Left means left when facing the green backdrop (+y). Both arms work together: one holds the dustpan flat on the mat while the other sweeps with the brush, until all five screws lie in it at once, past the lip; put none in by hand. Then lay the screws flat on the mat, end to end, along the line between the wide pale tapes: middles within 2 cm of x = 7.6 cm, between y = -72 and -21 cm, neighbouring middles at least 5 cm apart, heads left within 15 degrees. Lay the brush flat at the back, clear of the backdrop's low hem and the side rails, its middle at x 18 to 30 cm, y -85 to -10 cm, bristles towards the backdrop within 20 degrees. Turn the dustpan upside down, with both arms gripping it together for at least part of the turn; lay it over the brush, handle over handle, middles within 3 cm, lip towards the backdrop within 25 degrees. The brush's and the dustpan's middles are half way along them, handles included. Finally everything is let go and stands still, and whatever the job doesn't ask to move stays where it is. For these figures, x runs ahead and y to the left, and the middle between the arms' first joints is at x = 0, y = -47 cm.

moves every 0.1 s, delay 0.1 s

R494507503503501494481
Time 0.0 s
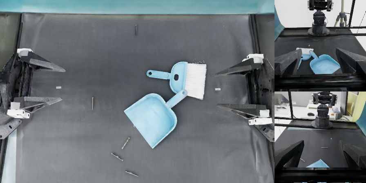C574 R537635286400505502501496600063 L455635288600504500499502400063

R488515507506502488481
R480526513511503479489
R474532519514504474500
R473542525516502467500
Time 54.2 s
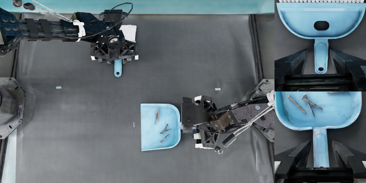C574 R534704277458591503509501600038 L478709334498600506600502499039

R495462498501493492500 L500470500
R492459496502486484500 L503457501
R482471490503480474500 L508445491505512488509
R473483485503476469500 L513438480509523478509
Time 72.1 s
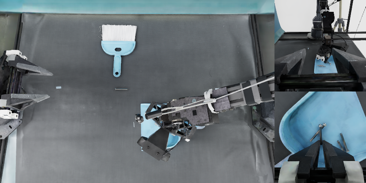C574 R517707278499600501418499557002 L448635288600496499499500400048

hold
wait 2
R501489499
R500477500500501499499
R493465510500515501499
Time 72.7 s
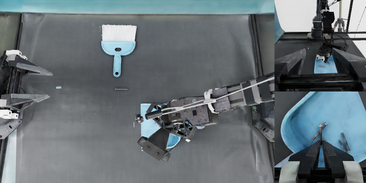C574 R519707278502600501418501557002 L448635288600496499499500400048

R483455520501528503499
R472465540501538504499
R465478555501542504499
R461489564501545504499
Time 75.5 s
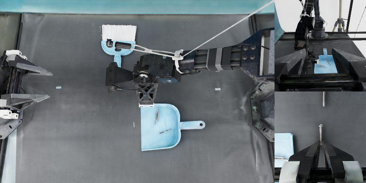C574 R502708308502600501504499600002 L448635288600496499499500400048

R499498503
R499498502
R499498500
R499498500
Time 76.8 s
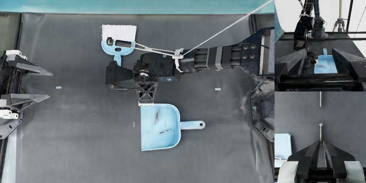C574 R502708309502600501504499600009 L448635288600496499499500400048

hold
hold
hold
R499487499500500500520
R500475500500499500520
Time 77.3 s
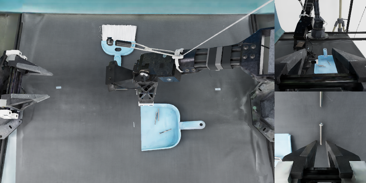C574 R502707309503600501504499600022 L448635288600496499499500400048

R502465488501494501511
R504461474500489502500
R510473454500485501500
R517487440500483500500
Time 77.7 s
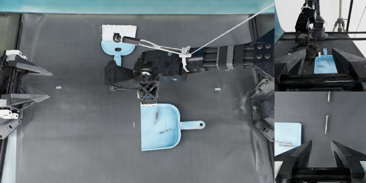C574 R502697304501600502497498600033 L448635288600496499499500400048

R521496435500483499500
R521498435500483499500
R522504447500486499500
R523510457500488499500
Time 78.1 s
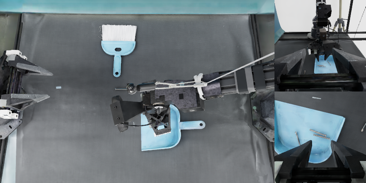C574 R509694280501600502474498596033 L448635288600496499499500400048

R522515475500494499500
R520517488
R514513497
R509508499
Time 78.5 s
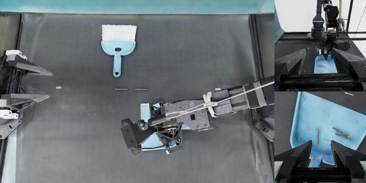C574 R514698274501600502468498595033 L448635288600496499499500400048

R506504499
R504503499
R504503499
R503502500
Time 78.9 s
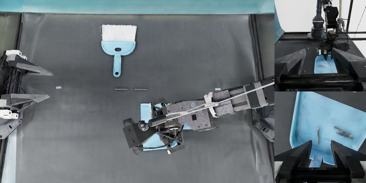C574 R515699274501600502469498595033 L448635288600496499499500400048

R502501499
hold
hold
hold
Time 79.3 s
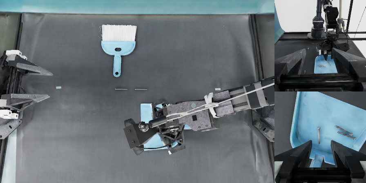C574 R515699274501600502469498595033 L448635288600496499499500400048

hold
R503506499500500500481
R507511498500500500481
R506510498500500500489
R503510498
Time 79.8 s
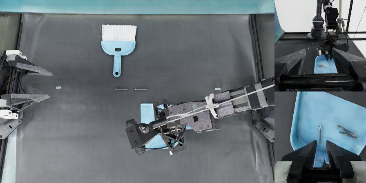C574 R517701273501600502469498595016 L448635288600496499499500400048

R501511499
R500513500
R501515500
R502514500
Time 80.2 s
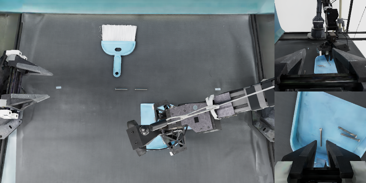C574 R516703273499600502469498595015 L448635288600496499499500400048

R503514500
R502515500
R501515500
R502512500
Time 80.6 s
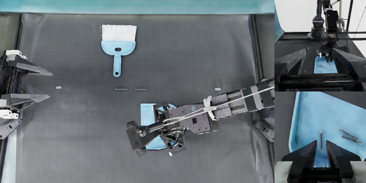C574 R516705273500600502469498595015 L448635288600496499499500400048

R502509500
R502508500
R502507500
R503508500
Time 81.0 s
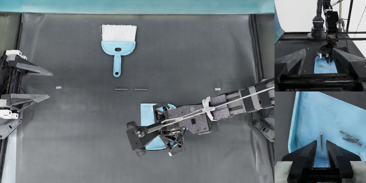C574 R516706273500600502469498595015 L448635288600496499499500400048

R501505501
R501503500
hold
R500502500
R501502501
hold
R500501500500500500495
R500500500500500500495
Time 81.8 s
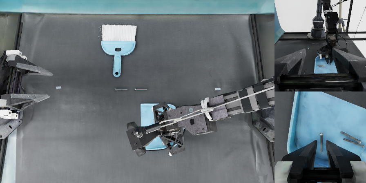C574 R516707273501600502469498595015 L448635288600496499499500400048

R500500500500500500486
R500500500500500500488
R500500500
hold
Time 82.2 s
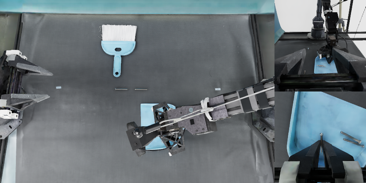C574 R516707273501600502469498595002 L448635288600496499499500400048

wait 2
R501490500
R501479500
R499466511500505500499
R494454521500509503499
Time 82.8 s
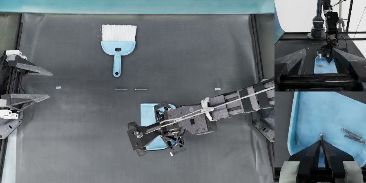C574 R518706273504600502469499595002 L448635288600496499499500400048

R489462544500514504499
R488476562500517504499
R488485572500519504499
R488488573500518504499
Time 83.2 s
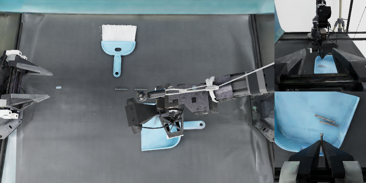C574 R517698290504600501489499599002 L448635288600496499499500400048

R490499561501514503499
R491511550501512502499
R493517530501507502499
R494519516501503502499
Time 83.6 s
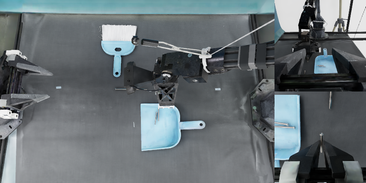C574 R516702307504600501505499600002 L448635288600496499499500400048

R495514508
R496510504
R498506503
R499504503
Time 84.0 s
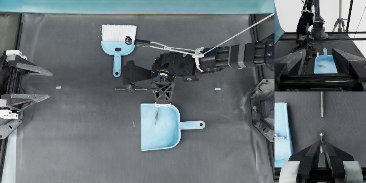C574 R514707308502600501505499600002 L448635288600496499499500400048

R499500503
R500499502
R500497502
R501497503
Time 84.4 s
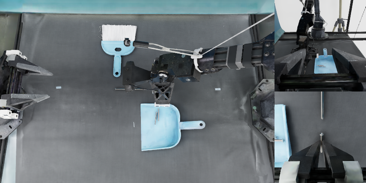C574 R514708308502600501505499600002 L448635288600496499499500400048

R501497503
R500497503
R499497502
R500498502
R500498502
R500498502
R499497501
R500498501
hold
R500498501
hold
R499498500
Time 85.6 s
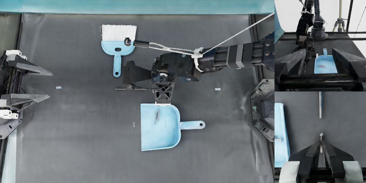C574 R514708309502600502505498600002 L448635288600496499499500400048

R499498500
hold
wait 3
R500501499499500500514
R499500499500500500513
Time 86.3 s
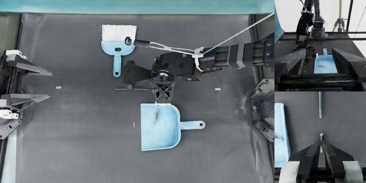C574 R514707309502600502505498600004 L448635288600496499499500400048

R499500500500500500510
hold
hold
hold
R499489500500503500520
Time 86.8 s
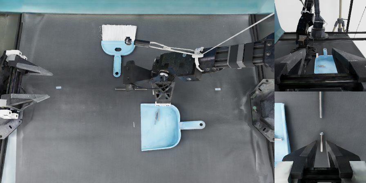C574 R514707309502600502505498600014 L448635288600496499499500400048

R500478500500507500520
R496470496500521501512
R493468494500533502500
R490476484501541501500
